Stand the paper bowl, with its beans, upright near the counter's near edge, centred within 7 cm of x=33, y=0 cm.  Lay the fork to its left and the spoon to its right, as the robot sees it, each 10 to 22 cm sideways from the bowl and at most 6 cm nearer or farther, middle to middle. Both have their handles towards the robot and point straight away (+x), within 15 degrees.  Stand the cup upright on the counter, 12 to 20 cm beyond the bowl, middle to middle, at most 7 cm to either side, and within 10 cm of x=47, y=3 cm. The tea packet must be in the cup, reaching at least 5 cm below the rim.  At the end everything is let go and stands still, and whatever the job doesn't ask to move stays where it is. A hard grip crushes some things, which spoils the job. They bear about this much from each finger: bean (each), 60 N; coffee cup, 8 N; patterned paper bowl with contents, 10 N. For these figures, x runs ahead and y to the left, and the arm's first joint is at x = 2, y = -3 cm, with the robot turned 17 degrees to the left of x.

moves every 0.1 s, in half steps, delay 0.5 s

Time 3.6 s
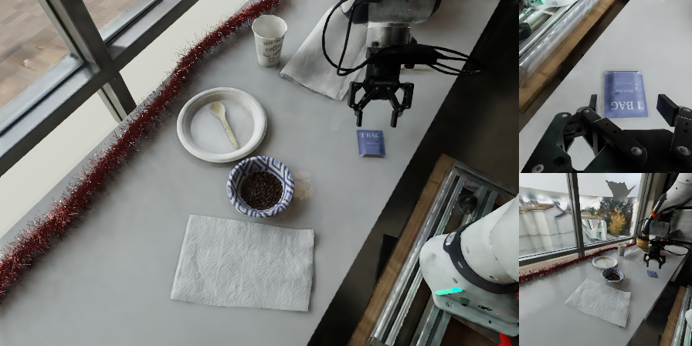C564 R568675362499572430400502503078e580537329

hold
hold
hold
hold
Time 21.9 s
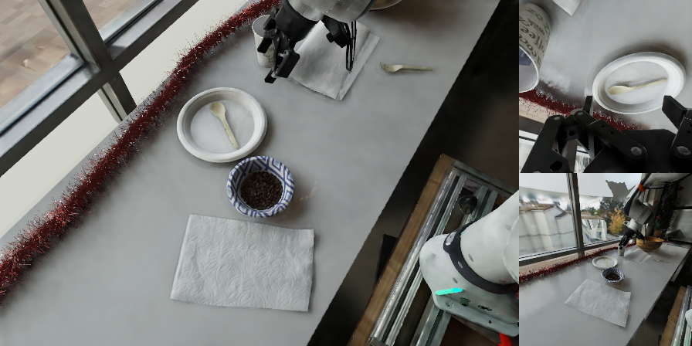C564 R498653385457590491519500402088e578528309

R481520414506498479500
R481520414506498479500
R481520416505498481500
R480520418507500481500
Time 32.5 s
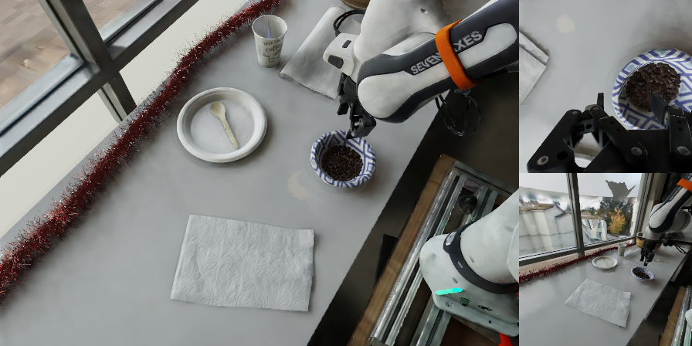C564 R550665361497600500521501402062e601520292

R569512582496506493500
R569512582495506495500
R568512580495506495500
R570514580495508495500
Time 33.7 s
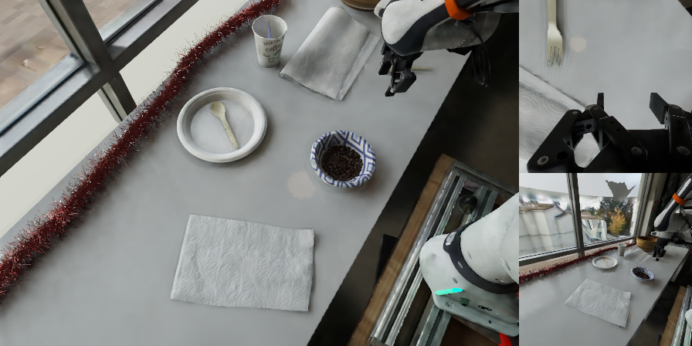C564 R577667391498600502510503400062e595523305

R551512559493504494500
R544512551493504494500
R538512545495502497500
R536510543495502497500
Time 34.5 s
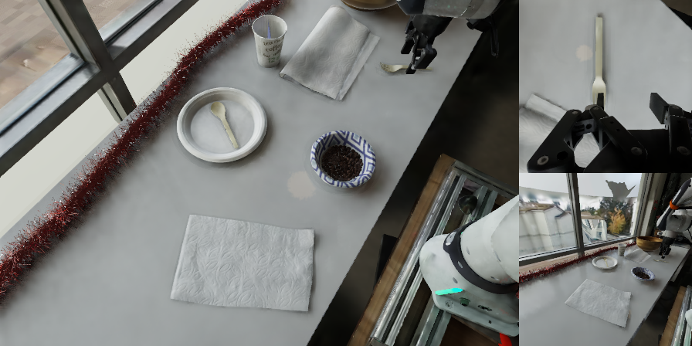C564 R593668410499600502502502400062e590528318

R519508524493502496500
R519508524494500498500
R521508524494500498500
R518508519494500498500
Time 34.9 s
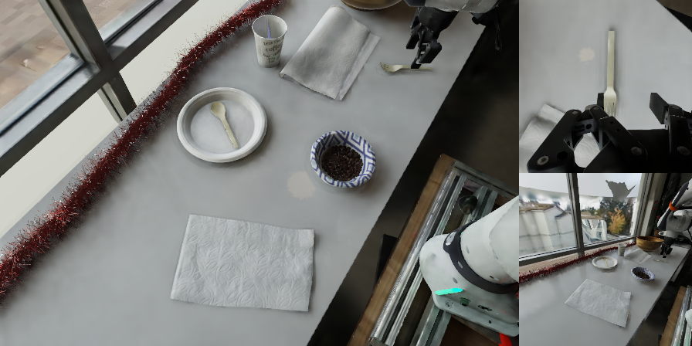C564 R598668414499600502501502400062e589530321

R512506516495500497500
R507506512495500497500
R506506510494500498500
R504506507494500498500
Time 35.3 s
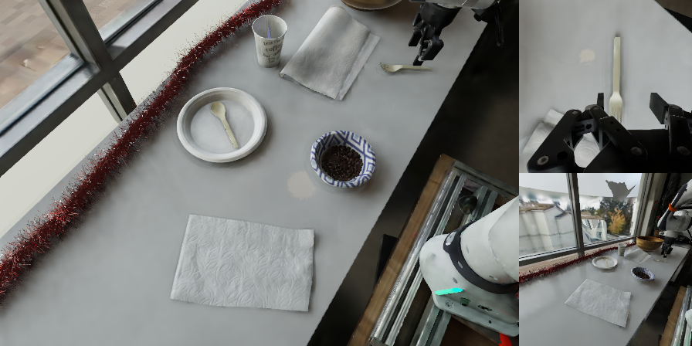C564 R599668417499600502500502400062e589531323

R504506507494500498500
R506506508
R507504506
R505502503
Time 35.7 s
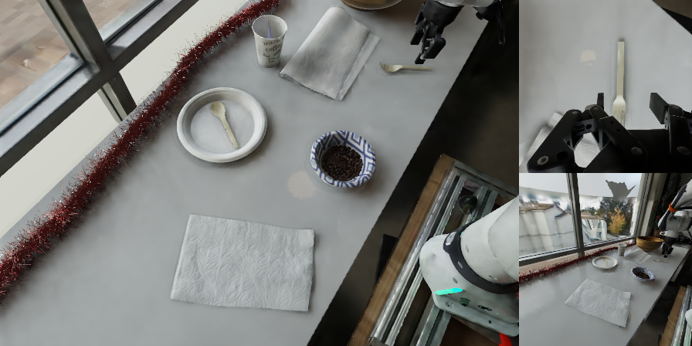C564 R600669418499600502500502400062e589532324

hold
hold
hold
hold
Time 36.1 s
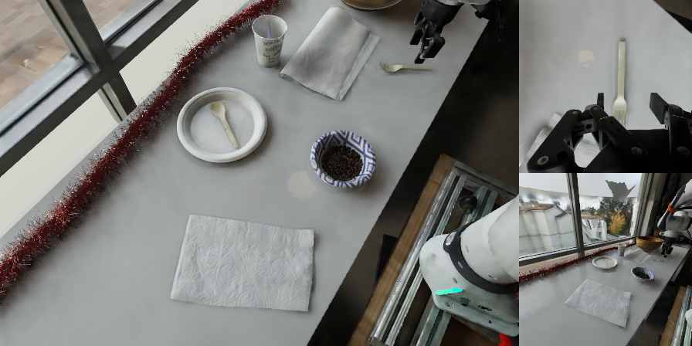C564 R601669419500600500500500400062e588533325

hold
R497498497
R497498497
R497498497
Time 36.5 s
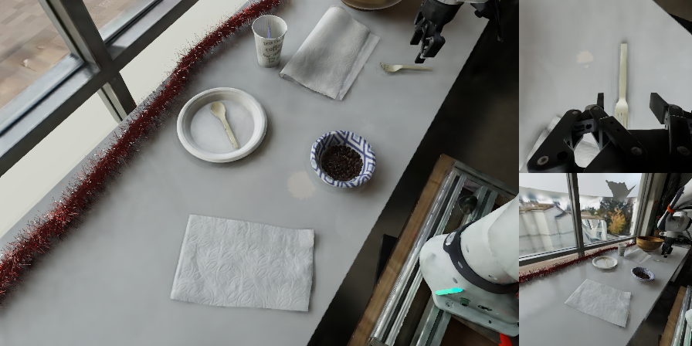C564 R601670419500600499500499400062e588533326

R497498497
R497498497
R497510497500500500477
R499524496500498500476
R499540496500498500479
R501554496501498498489
R502560501
R503560505
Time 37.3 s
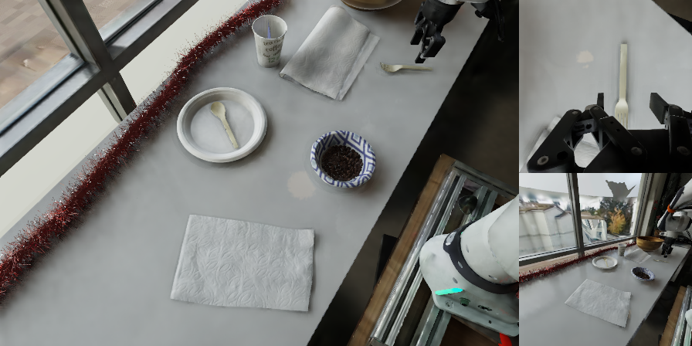C564 R601670419500600499500499400060e588533326

R504552507
R506542510
R507534512
R507528514
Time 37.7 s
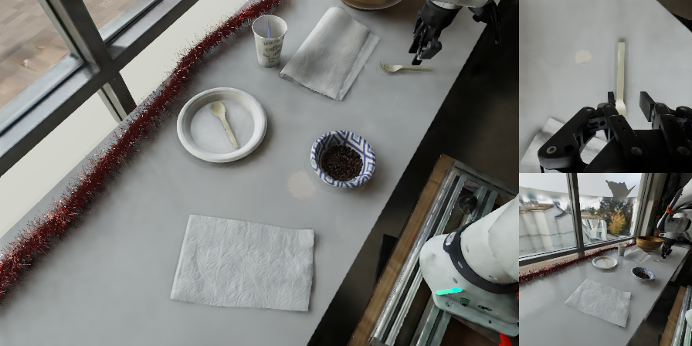C564 R600674417499600498500498400038e587535328

R505522514
R505518514
R505516514
R502512515
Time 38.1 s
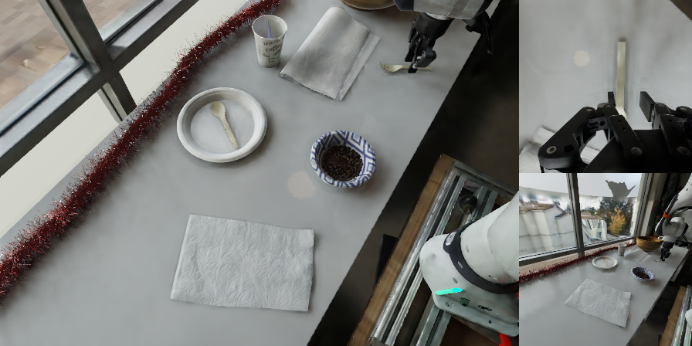C564 R600679417500600497501497400038e585537331

R505512514
R503512511
R504510509504500499462
R502508509502500499462
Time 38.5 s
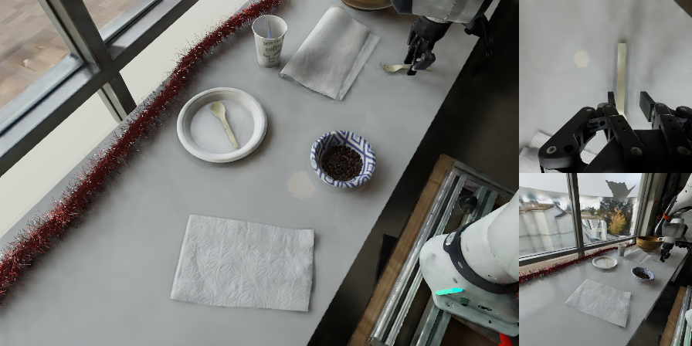C564 R601680417500600497501497400038e585538332

R502506507502500501465
R501504504502500501475
R501502504500500500485
R499502502500500500491
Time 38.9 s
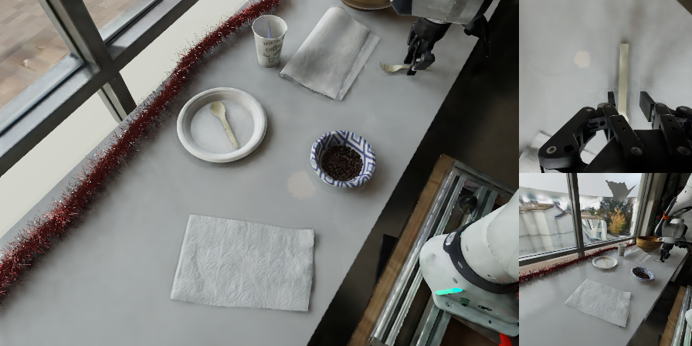C564 R601681417500600498501498400037e585538332

R500488500500500500491
R500472500500500500491
R500450500
R501428496
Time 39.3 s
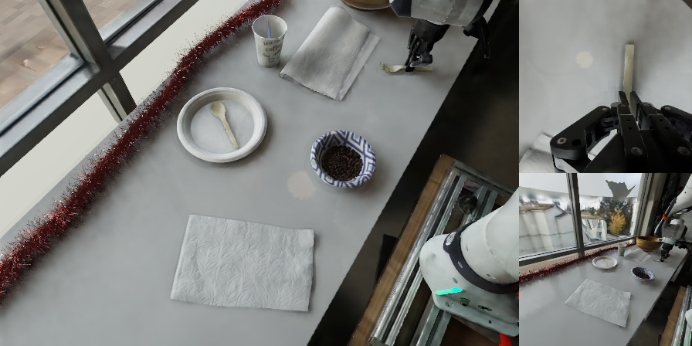C564 R601682418500600500501500400010e585538333

R503434490
R501446482
R500464477494502498491
R501480473492502498491
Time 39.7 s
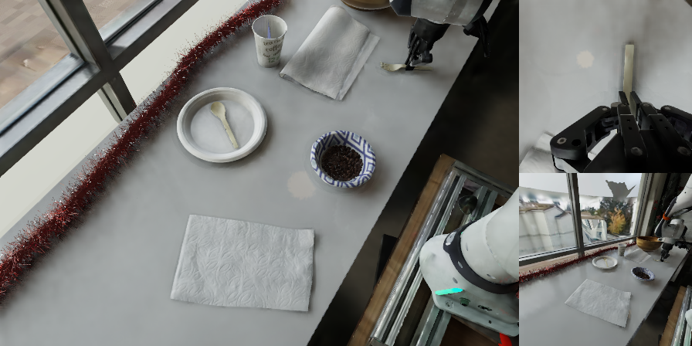C564 R601681420500600501501501400010e586538332

R501486473493502496491
R501488473493502496491
R500486477494502498491
R498488483
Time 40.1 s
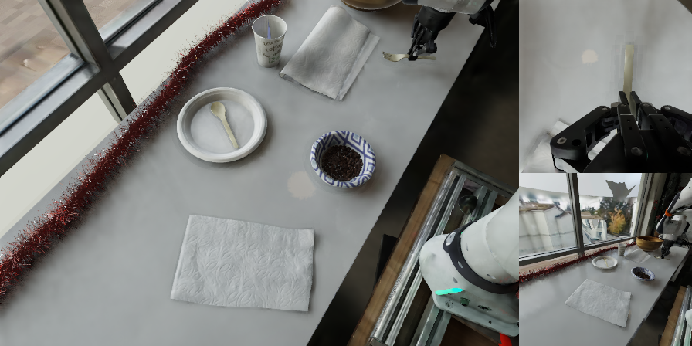C564 R601674422499600503502503400010e587536330

R501490490
R502494494
hold
hold
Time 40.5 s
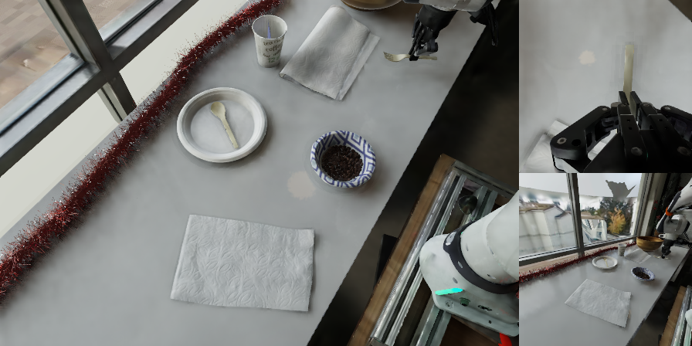C564 R601674420500600500501500400010e587535329

R499504502
R499504504
R501504504
R501504504
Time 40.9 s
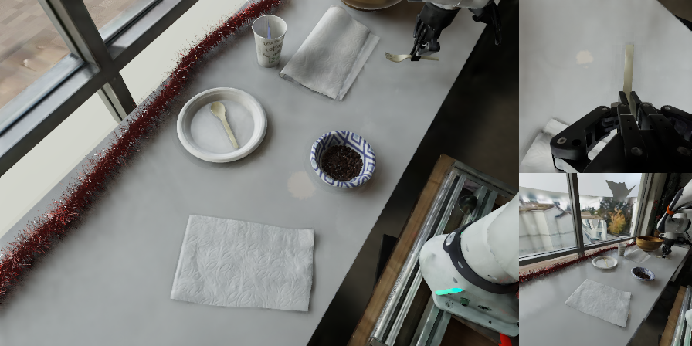C564 R601672418500600499501499400010e588534327

R501504504
R501504504
R501504504
R501504504
R488502497501504498491
R476500488
R452498471501510498491
R433494455502514499491
R436488454502514501491
R433482449504514501491
R434478445506514502491
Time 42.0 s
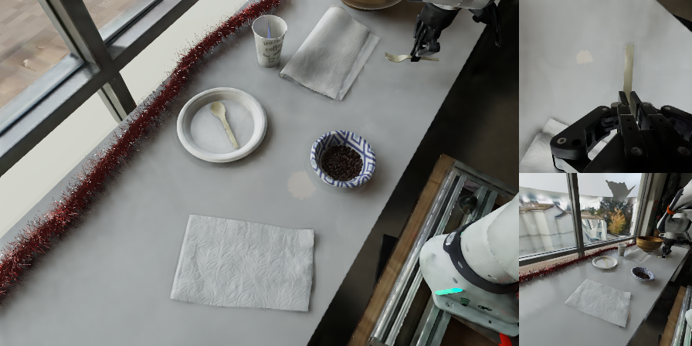C564 R600672418500600499500499400010e587534327

R434478443506516502491
R429478440506516502491
R428478437506514502491
R429478440506514502491
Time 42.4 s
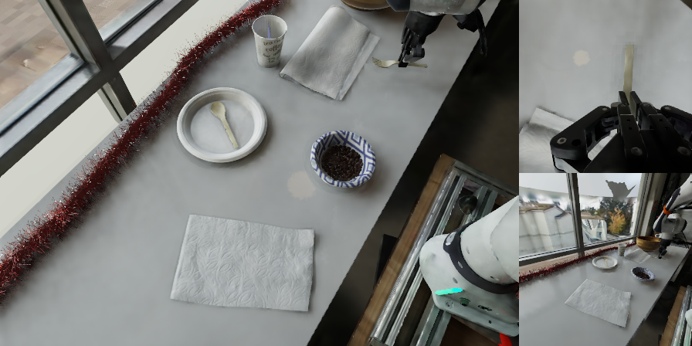C564 R590673412501600497494497400010e585532324

R427480439506514502491
R428480437505514503491
R429482440505514503491
R428482437505514503491
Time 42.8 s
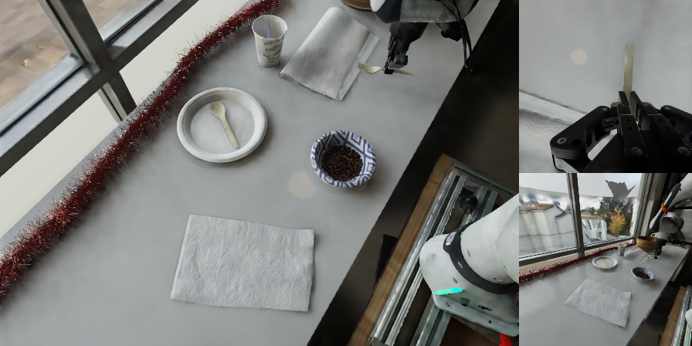C564 R579671404501600497486497401010e585529318

R426482437505514503491
R426482437505514503491
R424482434505516503491
R427484433505516503491
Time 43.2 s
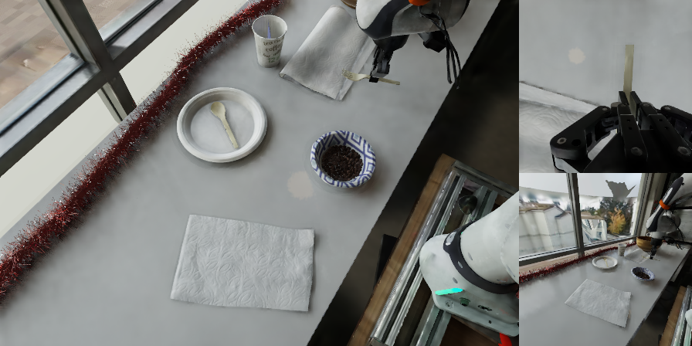C564 R568670396502600497480498402010e586527312

R429484434505516503491
R429484432505516503491
R429486432505518503491
R433486433505518503491
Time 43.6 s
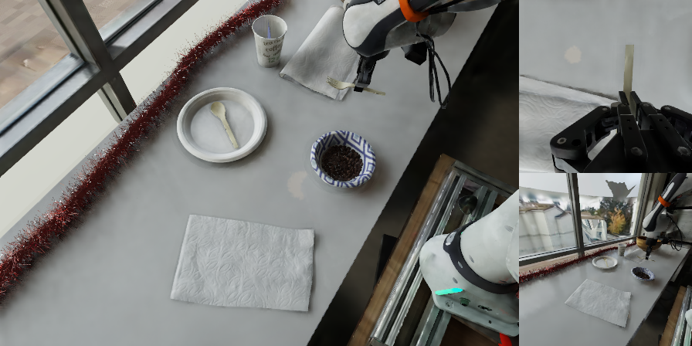C564 R557668387502600497473498404010e587525308

R434486429505518503491
R436488427505520505491
R439488426505520505491
R444490423505522505491
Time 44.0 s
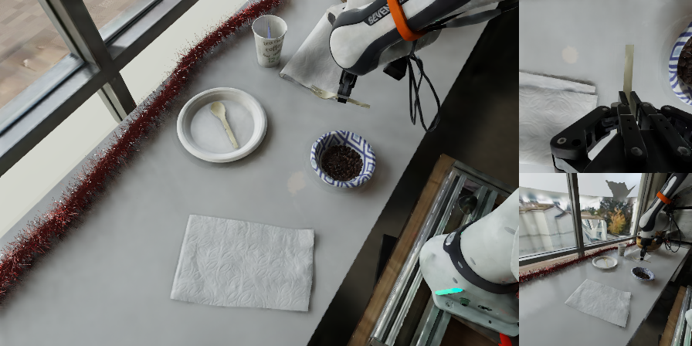C564 R546667378502600498465498406010e588524304

R445490419505524503491
R449490420503524503491
R456492414503526503491
R463494412503528503491
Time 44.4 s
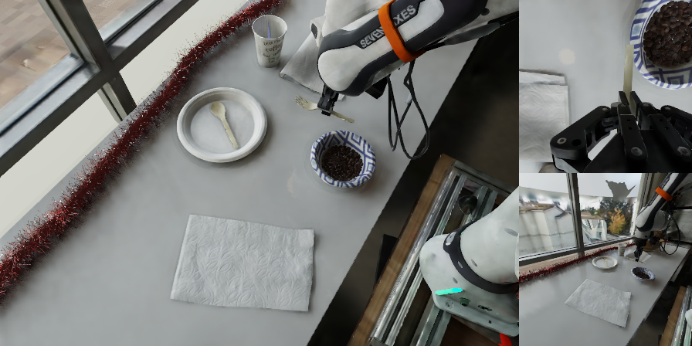C564 R536667367502600498456499410010e589523300

R470496411503528503491
R479498408505526505491
R486500403505524505491
R492500405505520505491
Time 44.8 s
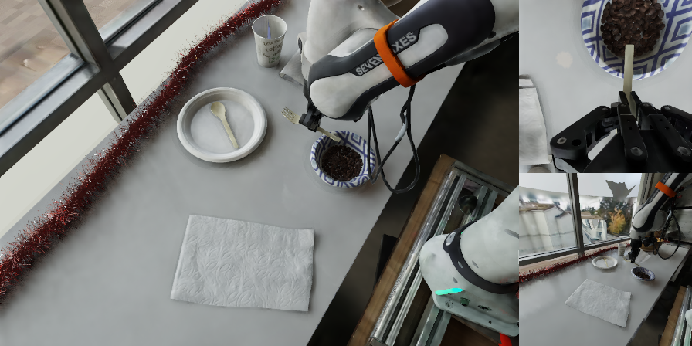C564 R528666356502600498445500416010e589522297

R494502403503518505491
R494504403503518505491
R493506409503518505491
R494520422503516505491
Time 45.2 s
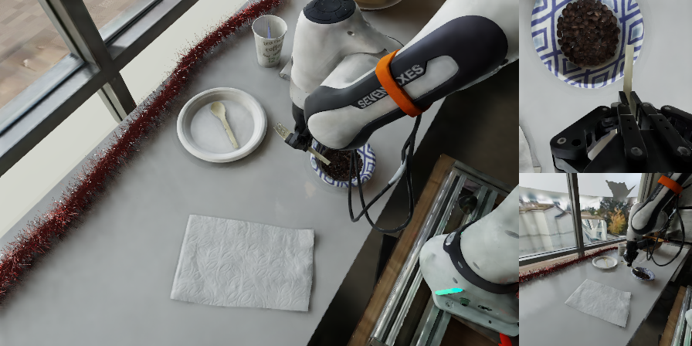C564 R523667342502600498435500424010e591521294

R496530437503514505491
R498530454501510504491
R497536470501506504491
R496538482
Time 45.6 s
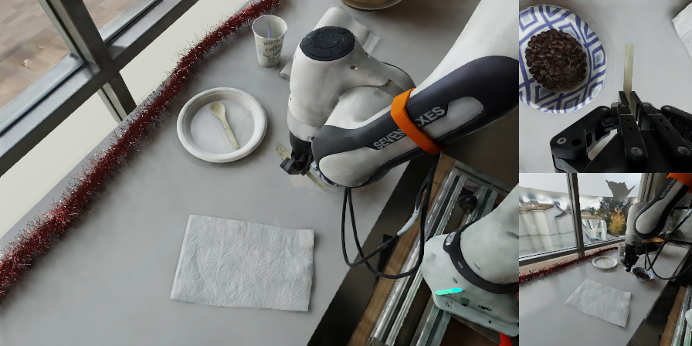C564 R522669328502600499428501430010e592521290

R495540488
R496536491
R494532492
R493528494
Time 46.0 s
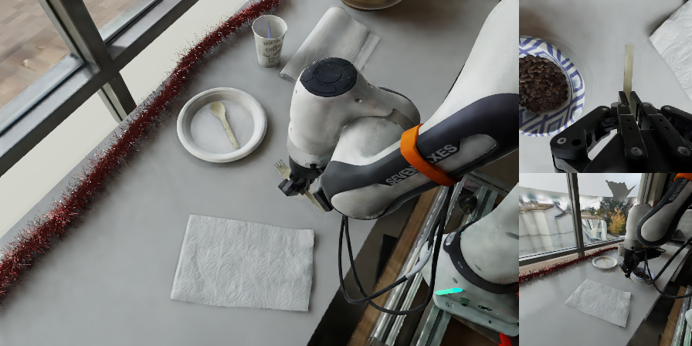C564 R522672321501600500425501434010e591521289

R493522494
R493522494
R493522496
R491518496
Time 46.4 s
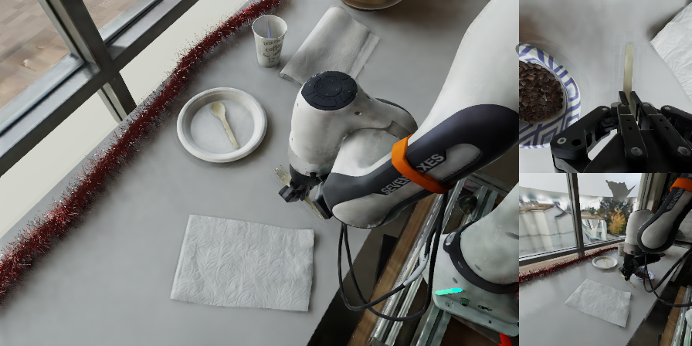C564 R522677320501600500425501434010e587521291

R491514496
R491510496
R490506497499502502535
R490504497499502502535
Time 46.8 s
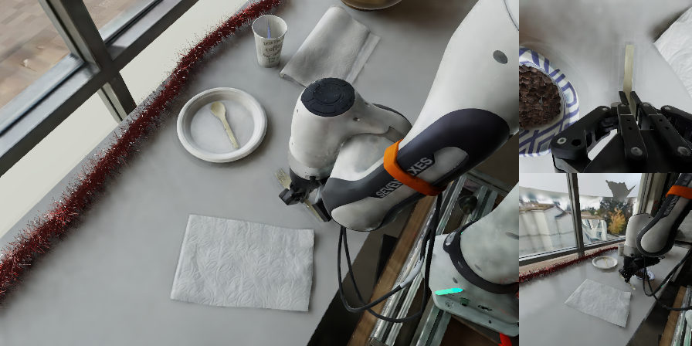C564 R522679320501600500425501434010e584522292

R490502497499502502534
R492502498499502502524
R496502499499502502515
R500502500500502500505
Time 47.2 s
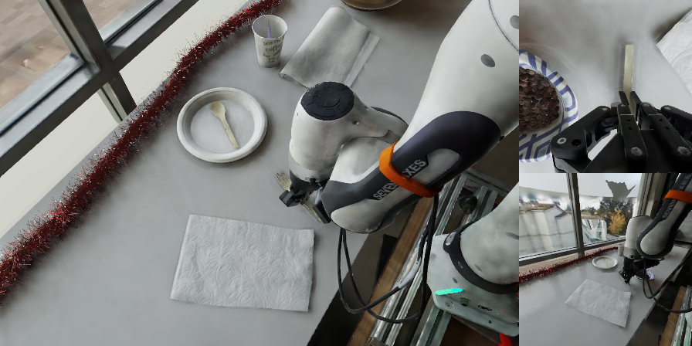C564 R523681320501600500425501434010e582523293

hold
hold
hold
hold
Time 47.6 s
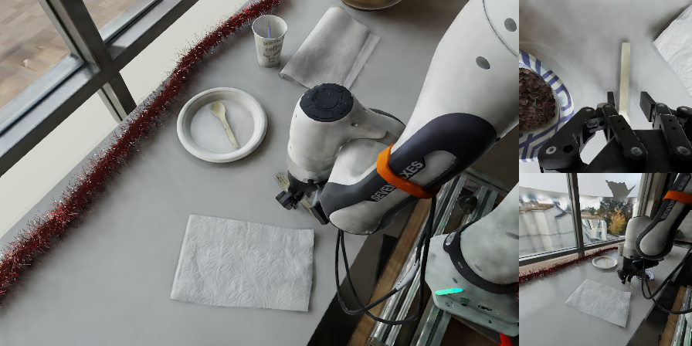C564 R521681319500600500424500435045e581523293

R500484500
R500468500
R496438507500504500518
R495410511500508500518
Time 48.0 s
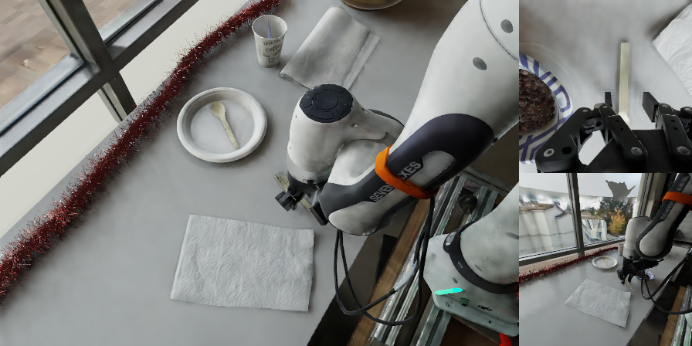C564 R521681319500600500424500435045e582523293

R479416532501510498516
R466430549499512498506
R464454557499512498500
R458478565497512495500
R453494570497512495500
R452504572497510495500
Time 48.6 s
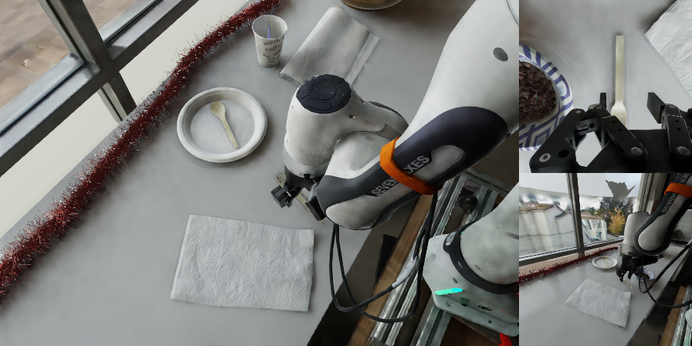C564 R518674321499600500422499437063e586522291

R447508575496510493500
R444510578496510493500
R445508576496510493500
R444508578495510495500
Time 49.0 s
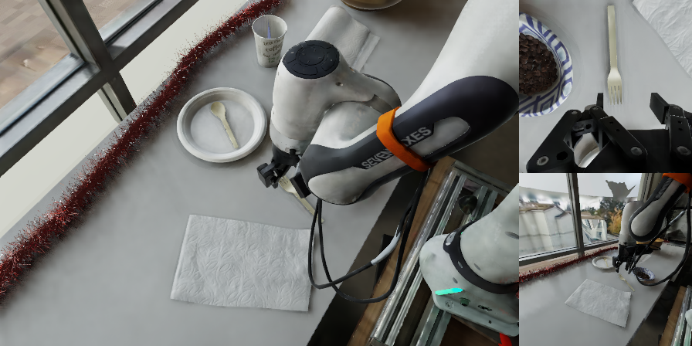C564 R512667328497600501419499441063e588521291

R444506580495510495500
R446506579497510495500
R446504581498510493500
R444504580498510493500
